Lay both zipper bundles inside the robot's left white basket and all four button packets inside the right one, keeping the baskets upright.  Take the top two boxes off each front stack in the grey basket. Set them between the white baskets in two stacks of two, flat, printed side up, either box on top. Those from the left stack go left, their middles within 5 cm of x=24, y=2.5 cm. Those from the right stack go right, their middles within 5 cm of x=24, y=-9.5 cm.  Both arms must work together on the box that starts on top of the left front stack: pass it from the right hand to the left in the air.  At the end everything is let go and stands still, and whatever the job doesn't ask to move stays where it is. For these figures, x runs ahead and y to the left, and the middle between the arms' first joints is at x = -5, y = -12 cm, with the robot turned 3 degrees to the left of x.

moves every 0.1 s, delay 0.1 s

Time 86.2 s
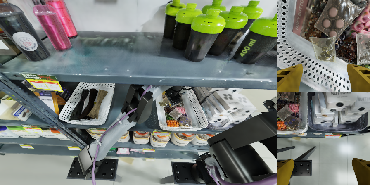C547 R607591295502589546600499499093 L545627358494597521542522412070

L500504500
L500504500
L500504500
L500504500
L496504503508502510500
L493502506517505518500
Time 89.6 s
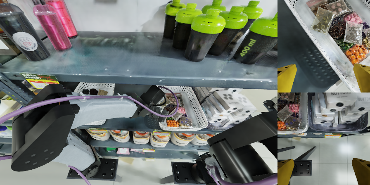C547 R608591295502588547600499499093 L524623335544579542578489439092

R527502540533506491500 L475479477510538484500
R529501544538506490500 L473479477516539485500
R528502545539503491500 L472480476521538486500
R526501544539501491500 L471481475525537487500
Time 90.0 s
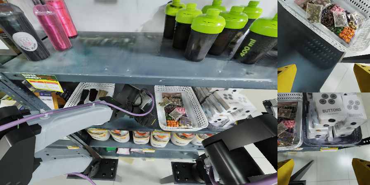C547 R613596305508574567600495493093 L510621328564571528556482419092

R525505542533499492500 L470483475529533489500
R524508539527498493500 L470486474531529489500
R521507535518496496500 L471491480527519492500
R519509531511495501500 L473494486522511494500
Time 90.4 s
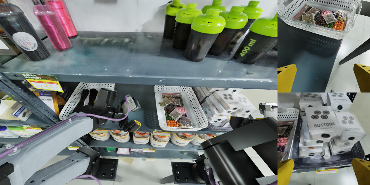C547 R618603315511553584599495490093 L497618323576558528534500406092

R513503521507497501500 L486494491515508495500
R507498513505498500500 L497495494509507496500
R504493507504499498500 L504495495504507497500
R501495505504499499500 L504496497502505497500
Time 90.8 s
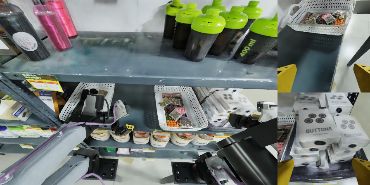C547 R622606320508550586600497492093 L491617321579551532530513406092

R500495505503499500500 L503496498501503497500
R500496505503498500500 L503497499501502498500
R499497504 L502498499
R500498502 L501498500
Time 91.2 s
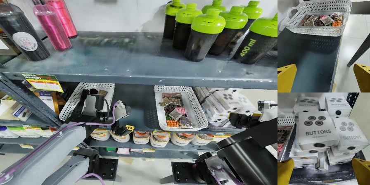C547 R622605321508548587600497493093 L492617320581550531528514405092

hold
hold
hold
hold
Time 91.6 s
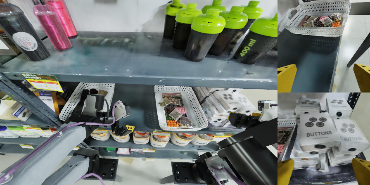C547 R622605321507547588600497494093 L492616320581550530527514405092

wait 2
R498501501500501499500
R496503501500503498500
R495504510500499500500
R494505517499495501500
R498504520498493501500
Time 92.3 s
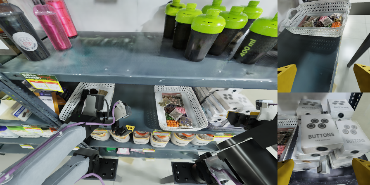C547 R620605324505546589600497496093 L492616320581549530527514405092

R502504519498494502500
R509499513
R512497508
R514497504
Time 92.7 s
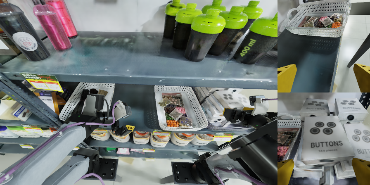C547 R620607329497547588600501503093 L492616320582549531527514405092

R514498503499502499500
R512498503
R510499503
R507499504498500499500
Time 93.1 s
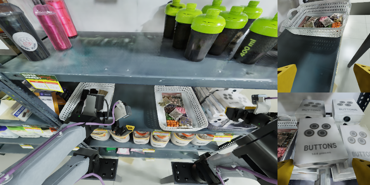C547 R622606331497547588600501503093 L492616320582549531527514405092

R506499506
R504499509498498499500
R500500509498498499500
R501501506
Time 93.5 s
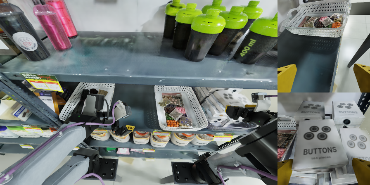C547 R623606333494546588600501506093 L492616320582549531527514405092

R502501502
R504501500
R505501500
R505501500
R505501500
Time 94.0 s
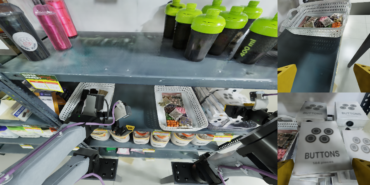C547 R622606334493547588600501507093 L492616320582549531527514405092

R503501499
R502502499
R501502499
R501501499
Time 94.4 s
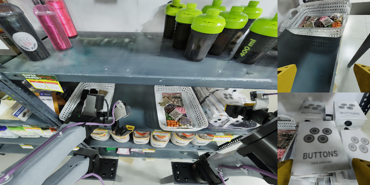C547 R623606334494547588600501506093 L492616320581549531527514405092

hold
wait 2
R497500506500497500500
R493501512500495500500
R494500511500495500500
